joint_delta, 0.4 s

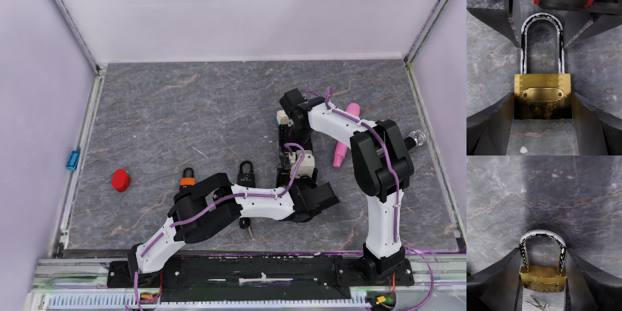R joints 26 119 85 -49 -3 27, 334 -111 17, 9 12 -99, -2 -99 -12, 46. L joints -72 128 85 -20 -54 -56, 262 -110 20, 85 -1 -53, -2 -100 -2, 57. Camera -160 37 979, 47 3 -88, 0 -100 -3

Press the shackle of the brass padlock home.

R504501513485510507529 L497500498494493495483
